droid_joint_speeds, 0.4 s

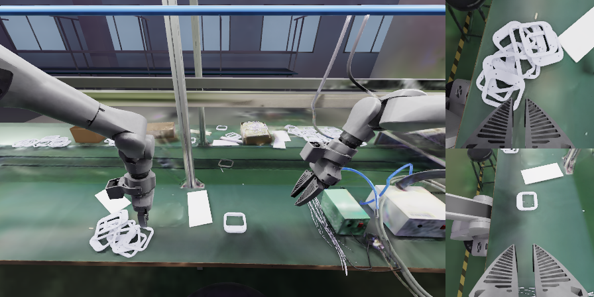R joints 44 -71 -129 -103 37 -17 62, 336 -238 161, 0 41 -91, 100 0 0, 32. L joints -48 39 148 -108 119 -49 25, 327 312 51, 5 16 -99, 98 19 8, 23. Base. Camera -117 24 627, 86 0 -51, 0 -100 0

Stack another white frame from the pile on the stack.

[0.00, 0.00, 0.00, 0.00, 0.00, 0.00, 0.00, 0.73, -0.09, -0.15, 0.25, -0.09, 0.51, 0.36, 0.22, 0.81, 0.000, 0.000, 0.000]
